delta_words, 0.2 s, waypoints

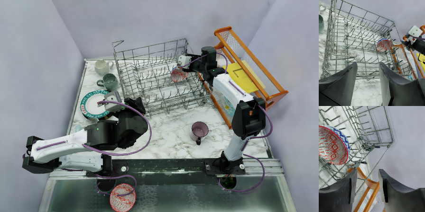R 173 714 694, -50 43 76, 20 -79 58, 39. L -96 589 360, -5 8 100, 86 -51 8, 39. Camera 956, 1 87 50, 100 -1 0

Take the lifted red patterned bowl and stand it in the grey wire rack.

done
